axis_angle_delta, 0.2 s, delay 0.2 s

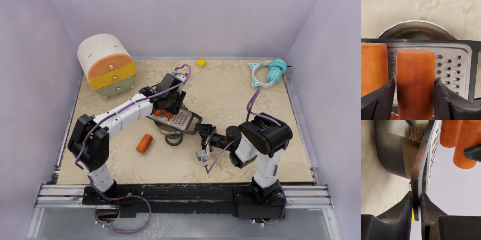R 285 -61 79, 40 89 -22, 9 20 98, 9. L 348 48 146, 56 -24 -80, -41 -91 -1, 44. Camera -161 18 974, 47 0 -88, 0 -100 0

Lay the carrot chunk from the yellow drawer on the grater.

right position: 0.0 0.0 0.0; gripper: 0.0
left position: -0.3 0.3 -3.0; rotation: 0.57 0.82 -0.05 0.9; gripper: 0.0
